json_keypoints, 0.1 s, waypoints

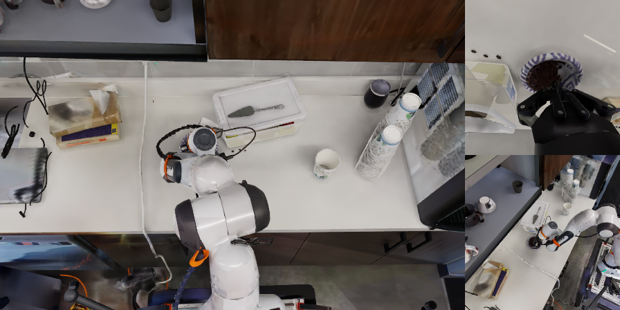R 649 146 51, 42 14 -90, -32 95 0, 7. Camera -71 17 1384, 45 -1 -89, -2 -100 0
{"arm": {"points": [598.7, 128.6, 158.4, 653.3, 132.8, 50.8, 644.6, 158.4, 50.8]}}

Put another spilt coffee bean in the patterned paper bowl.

{"arm": {"points": [597.3, 128.9, 158.2, 650.2, 135.9, 50.2, 643.9, 154.9, 50.3]}}
